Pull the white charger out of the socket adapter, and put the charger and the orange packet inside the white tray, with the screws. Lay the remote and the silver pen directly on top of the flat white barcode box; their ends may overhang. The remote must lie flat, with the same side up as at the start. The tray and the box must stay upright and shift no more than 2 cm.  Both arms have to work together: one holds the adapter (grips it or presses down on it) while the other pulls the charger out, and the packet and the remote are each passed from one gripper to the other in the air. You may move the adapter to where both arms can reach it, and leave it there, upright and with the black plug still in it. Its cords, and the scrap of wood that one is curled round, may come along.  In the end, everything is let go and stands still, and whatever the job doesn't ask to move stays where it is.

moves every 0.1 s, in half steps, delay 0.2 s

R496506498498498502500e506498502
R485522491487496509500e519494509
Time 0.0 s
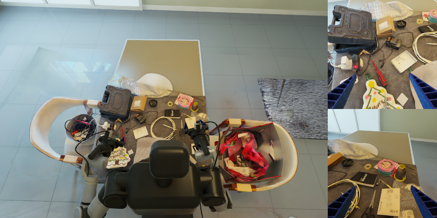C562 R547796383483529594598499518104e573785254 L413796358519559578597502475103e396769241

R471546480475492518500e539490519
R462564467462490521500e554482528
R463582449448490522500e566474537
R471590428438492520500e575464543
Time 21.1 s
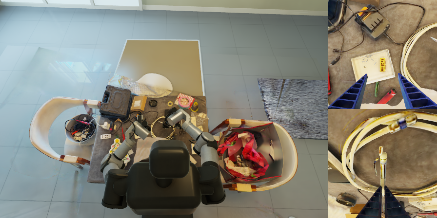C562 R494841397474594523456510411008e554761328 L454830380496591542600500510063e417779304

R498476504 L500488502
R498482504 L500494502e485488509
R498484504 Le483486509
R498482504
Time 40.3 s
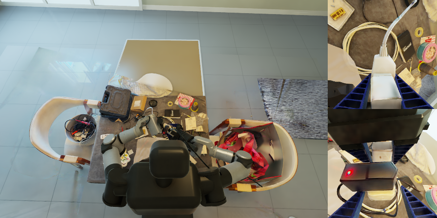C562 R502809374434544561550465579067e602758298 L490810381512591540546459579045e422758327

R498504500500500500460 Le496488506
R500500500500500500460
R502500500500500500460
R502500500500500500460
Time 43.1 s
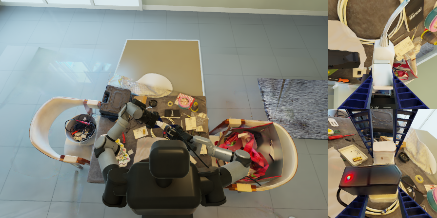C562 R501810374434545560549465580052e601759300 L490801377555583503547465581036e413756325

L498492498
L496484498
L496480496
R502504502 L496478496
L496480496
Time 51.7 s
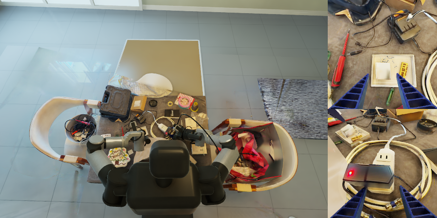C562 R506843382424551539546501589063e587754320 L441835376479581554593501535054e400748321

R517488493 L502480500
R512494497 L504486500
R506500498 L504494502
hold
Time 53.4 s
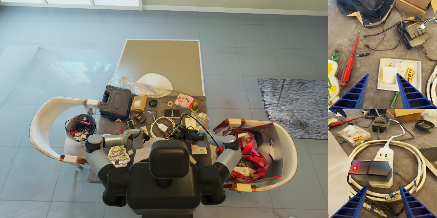C562 R509841380424551539546501589063e591751319 L434834378472582549589502546055e399746322

L391524512496438502500e510500507
L391520506496434500500e510502507
L392516500498432498500e508500505
L400512495502432496500e508500505
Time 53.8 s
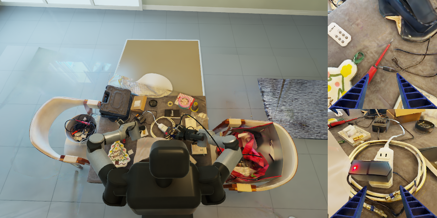C562 R509841380424551539546501589063e591751319 L414839379455584530562506578055e401746323

L409508490504434496500e508500505
L423504487504438496500e510500507
L437502488504444496500e510500507
L451500490506454498500e510502505
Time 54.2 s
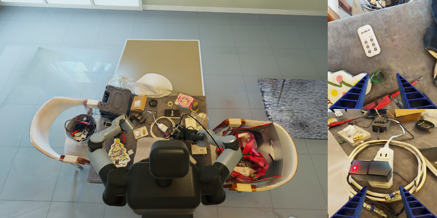C562 R509841380424551539546501589063e591751319 L395842377449586506519504598055e403746324

L464500493506466498500e506502502
L480500495502480498500e504500502
L492500499500492500500e502500502
hold
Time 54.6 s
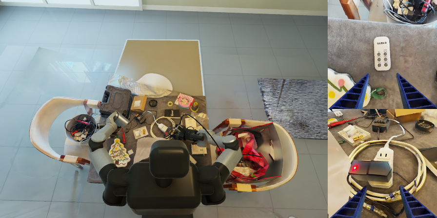C562 R509841380424551539546501589063e591751319 L386842375451587494489501599055e404746325

hold
hold
hold
R502490500 L494508500
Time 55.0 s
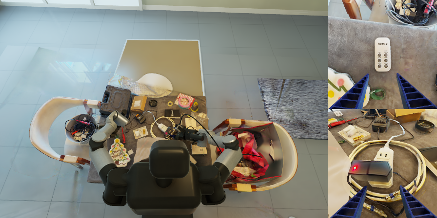C562 R509841380424551539546501589063e591751319 L385842375451587493487501599055e405747325

R502480498 L490516499
R502472500 L486520497
R500472500 L484520495
R502472500 L484520495
R502472500 L484520495
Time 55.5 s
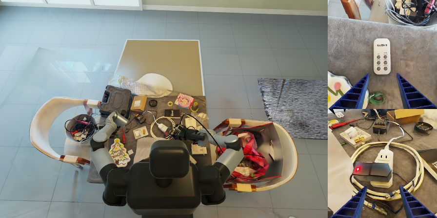C562 R510838380424552539546500589063e593748318 L384844375451587493487501599055e406748325

R500472500496504500500 L484518497
R498472500492508499500 L486518497
R490472501484514501500 L490514497
R488474503478520500500 L494510498
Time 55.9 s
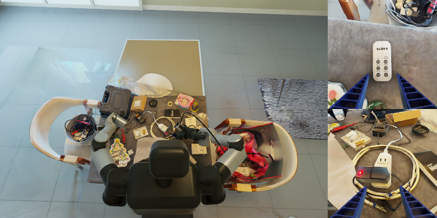C562 R511833379425553540548502588063e595744318 L381848375451587493487501599055e407750325

R484476501476522498500 L498508498
R484478501474524498500 L500508498
R482476503472524500494 L498506498500502500460
R484476505472524500494 L498504498500502500460
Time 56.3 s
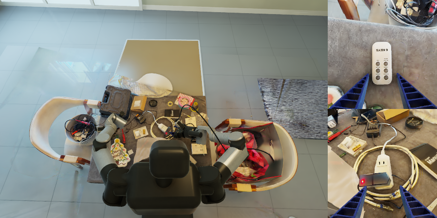C562 R509829380432560542561515578063e595738320 L380850375451587493487501599055e408752325

R484478503474524498500 L500504496500500500460
R482478501474524498500 L500504496500500500464
R480478503472524500500 L500504496500500500464
R482478505472524500500 L500504496500500500464
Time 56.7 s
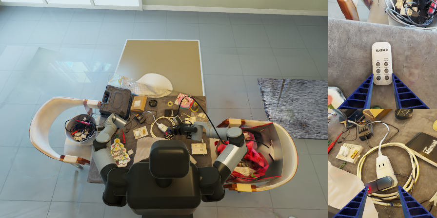C562 R507824380441569541575529560058e592732325 L380850375451587494488500599037e408752325

R484478505474524498500 L500496498
R486478505474524498500 L500486498
R484478505472524498500 L500478498
R483478509474524498500 L500476502
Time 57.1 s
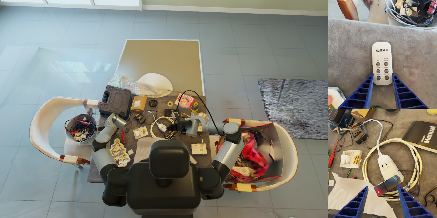C562 R504821380448578535584539537058e586725329 L380849375450587494488500599037e407751325

R481476509474524498500 L502478502
R483478507472526498500 L502476502
R481476509474526498500 L504476504
R483476507474526498500 L504476504
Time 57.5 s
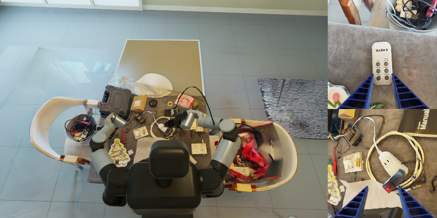C562 R502817381455585527589543513058e580722333 L380845374450586493488501599037e404748324

R483476507474526500500 L502476504
R483476509474526500500 L502474504
R481478507472526498500 L504474504
R481476507474526498500 L504476502
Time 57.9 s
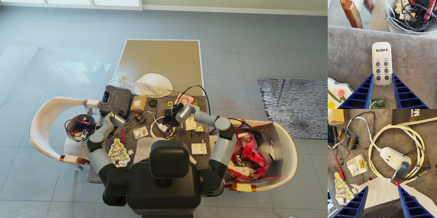C562 R499813381461590517590542487058e574722336 L380841374450586493488501599037e402746324

R483476509474528500500 L502476502
R483478509472528500500 L502476504
R483478507472526498500 L502476504
R483476507474526498500 L502476504
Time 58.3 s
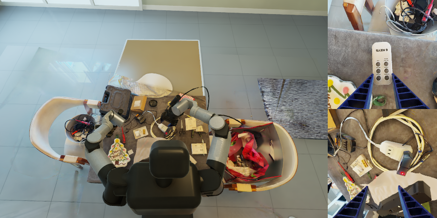C562 R496809381464593504585535461058e566722338 L380837374450586493488501599037e400743323

R489484507486516499500 L502484504
R494494506496506500500 L504492504
R496498502 L502496502
R494498500 L502496502
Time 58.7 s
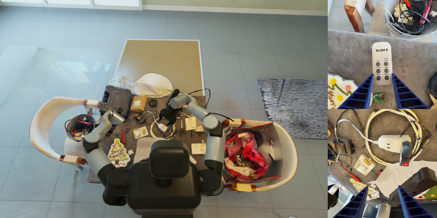C562 R494806382465594496579527446058e559723340 L380833374450586493488501599037e398741323

R496498500 L502496502
R496498500 L502496502
R496498500
hold
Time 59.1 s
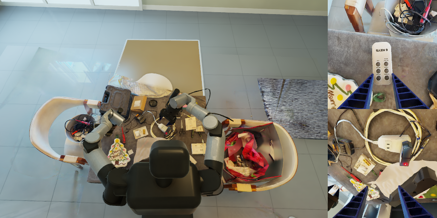C562 R494806382465594496579527445058e559723340 L380833374450587493488501599037e398741323

hold
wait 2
L506500502498506500490e500500500
L523504512496524500490e502502500
L551506522492550501490e504504502
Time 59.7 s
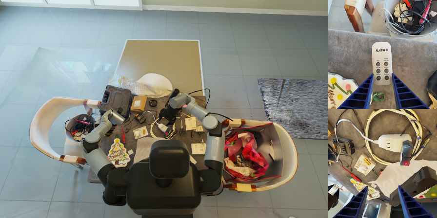C562 R494805382465594496579527445058e558723340 L380833374450587494488501599037e398741323

L580510530488572503490e508508505
L608510534488588505490e512510505
L634506534487602507490e514510507
L660500527489614507490e514510507
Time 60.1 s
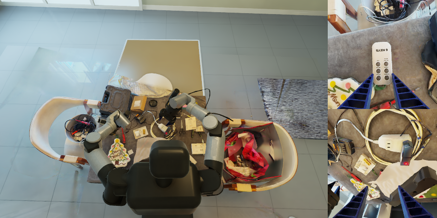C562 R494805382465594496579527445058e558723340 L392833380449586509528507596037e400741324

L683492519493618508490e516512507
L696482502497620510490e518512507
L704474482503616510490e518512507
L699462466507610509490e518512507
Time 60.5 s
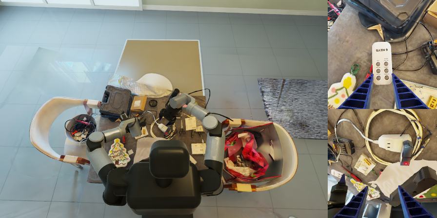C562 R494805382465594496579527445058e558723340 L425832386464584541589517543037e402743325

L688454451512600507490e516512505
L664448443516586503490e514510505
L634454441514570503490e512508503
L598462451512552501490e510506503
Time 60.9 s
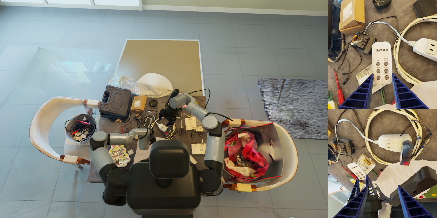C562 R494805382465594496579527445058e558723340 L464823380500578562593523471037e405746326

L556476468508530501490e506504502
L521492485502510500490e502502500
L504500496
hold
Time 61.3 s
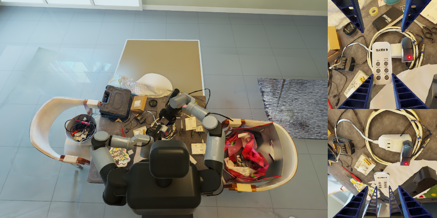C562 R494805382465594496579527445058e558723340 L481816371519574565580527446037e407747326

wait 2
R484526493500498500500
R473548486500496500500
R473556480
R483546487498496498500
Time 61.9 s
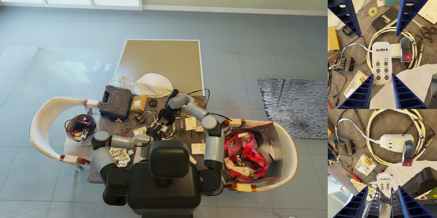C562 R491808381465593496579528446058e557725340 L482816371519574565579527446037e407747327

R490530493
R498520498
R504510500500500498460
R504506498500500500460
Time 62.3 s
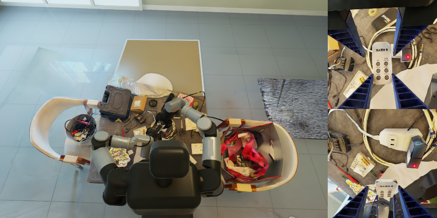C562 R487815379465593494581527447058e552730340 L482816371519574565579527446037e407747327

R504504500500500500460
R502502500500500500464 L504500498
R502502500500500500464 L504500498
R500502500500500500464
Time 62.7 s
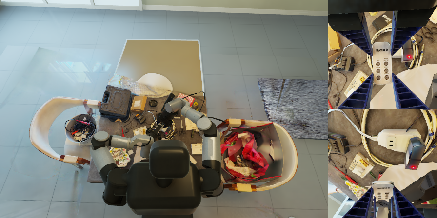C562 R488816379466594494581526447037e552730340 L481816372519574565580528446037e407747326

L502498498500502500518
L502498498500502500518
L502500498500502500516
L496500502
L496500502
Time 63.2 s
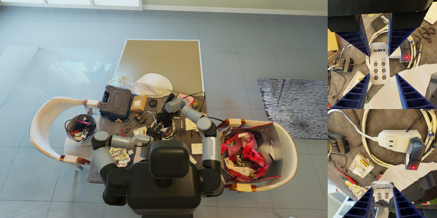C562 R487816379465594494581526447037e552730340 L482816371520574565579527445052e407747327

L496500502
hold
R504492504 L494494494
R507484509 L493490485
R507478513 L495486482
R507474513 L495484482
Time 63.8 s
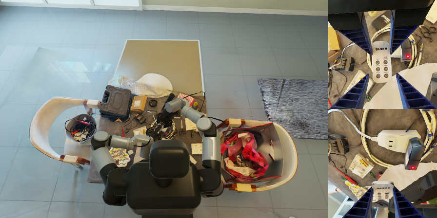C562 R488816379466594494581526447037e552730340 L481815370519574565579528445054e406746326

R509474515 L493484481
R509476515 L495484482
R505484510 L499490488
R502492504 L502496496
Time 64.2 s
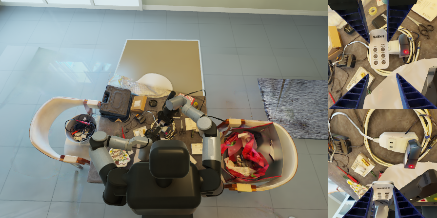C562 R489812381466594494581526447037e552729340 L480813367519574565579528445054e405745326

R500496502
R500496502
R500496500
R500496500
hold
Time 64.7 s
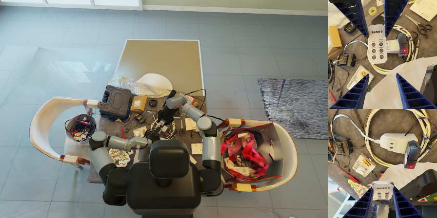C562 R490811382466594494581526447037e552728340 L480812366519574565579528445054e404745326

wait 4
R516506495500496498490e508502499
R556524480496486494490e528510498
R611550458493472487490e549522493
R655564437487464481490e569530487
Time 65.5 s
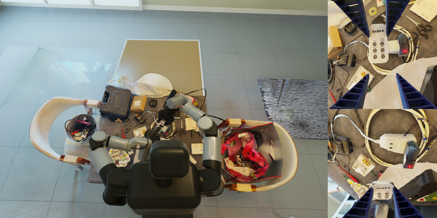C562 R492811381467594493582526450037e554728340 L480812366520574565579527445054e404745326

R680564418483456481490e580534480
R687558405479452482490e584534474
R684548399477456484490e580530468
R661532403477460488490e571524467
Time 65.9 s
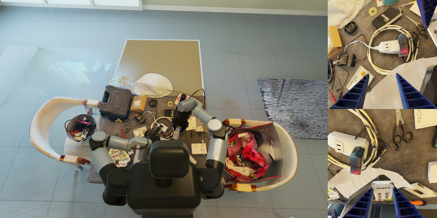C562 R525822368483596477596511474037e567733337 L480812366520574565579527445054e404745326

R626518419479468490490e554516472
R576510449486482495490e531510482
R528504478494494500490e513504491
R506502494
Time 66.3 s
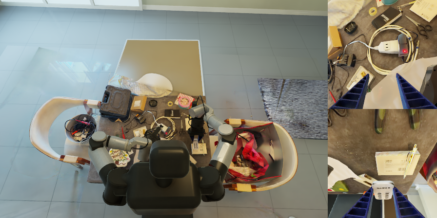C562 R555828351499592461600501499037e580737331 L480812366520574565579527445054e404745326

hold
hold
R498502496
R498502496
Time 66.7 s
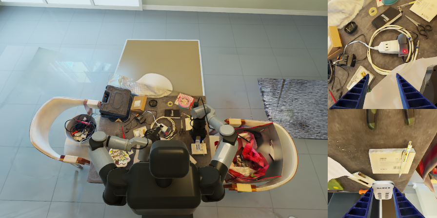C562 R558828350500592460600500500037e582738330 L480812366520574565579527445054e404745326

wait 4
R500516500
R500532500
R502544500
R504548500
R504550500
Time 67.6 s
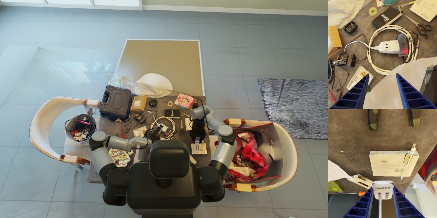C562 R557832350499591459600501501037e580740330 L480812366520574565579527445054e404745326

R504550500498500498490
R504540500
R504532500
R506520502
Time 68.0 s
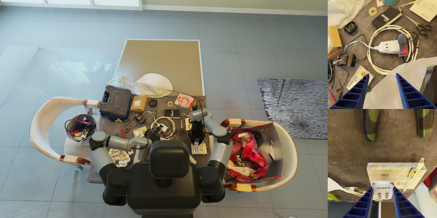C562 R557842349500591458600501501037e575746331 L480812366520574565579527445054e404745326

R504512500
R504504502502500498514
R504502502500500500512
R504500502500500500509
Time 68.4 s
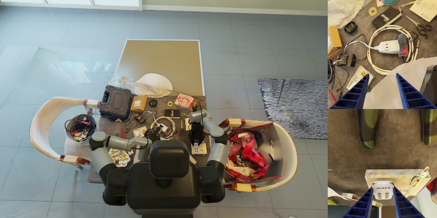C562 R557845349500591458600501501037e572749331 L480812366520574565579527445054e404745326

hold
hold
R504500502
R504482504
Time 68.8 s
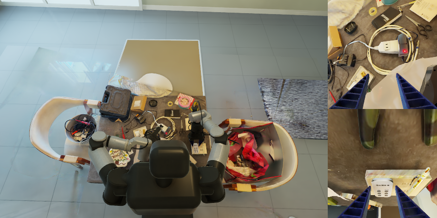C562 R557846349500591458600501502047e572749331 L480812366520574565579527445054e404745326

R504464506
R499436510
R495418514
R494404522
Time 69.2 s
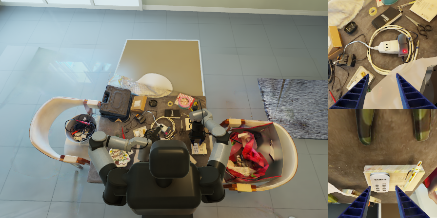C562 R558841350500591458600500501047e575746331 L480812366520574565579527445054e404745326

R496398524
R497438516
R498482506
hold
